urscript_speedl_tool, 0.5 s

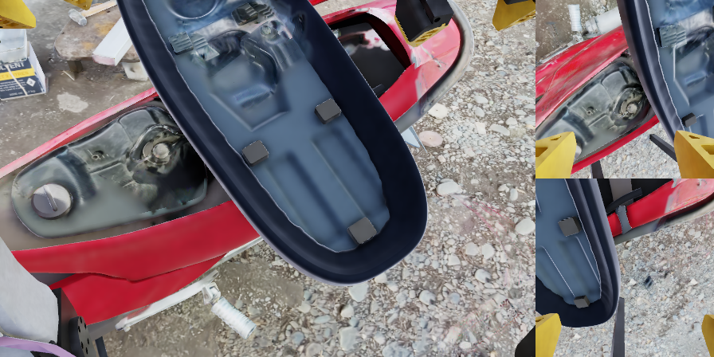R 206 266 438, -5 96 29, 96 -3 28, 93. L -234 273 477, 27 88 40, 95 -31 4, 63. Camera 1125, 1 76 64, 100 -1 0

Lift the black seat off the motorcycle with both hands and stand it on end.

speedl(in_tool([0.061, -0.090, 0.092, 0.07, -0.16, -0.28]), a=5) # right
rq_move(0) # right
speedl(in_tool([0.057, -0.020, 0.095, -0.28, -0.03, -0.20]), a=5) # left
rq_move(84) # left
